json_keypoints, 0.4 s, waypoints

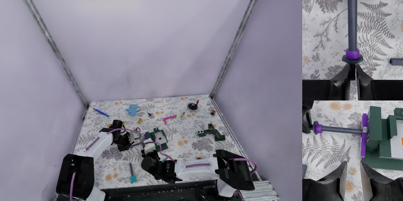R 232 59 110, 88 29 -37, 34 -94 7, 23. L 291 185 58, 12 -49 -86, -97 -26 1, 9. Camera -95 53 879, 70 -5 -72, -9 -100 -2
{"right": {"points": [126.7, 23.8, 154.6, 224.9, 79.2, 108.3, 239.8, 38.5, 111.5]}, "left": {"points": [277.2, 243.4, 162.0, 277.5, 180.8, 58.6, 305.5, 188.3, 58.2]}}

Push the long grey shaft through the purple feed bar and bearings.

{"right": {"points": [112.2, 11.2, 151.4, 218.8, 66.2, 129.5, 231.5, 24.6, 130.2]}, "left": {"points": [278.0, 243.0, 162.1, 282.6, 181.5, 58.7, 301.9, 186.7, 58.4]}}
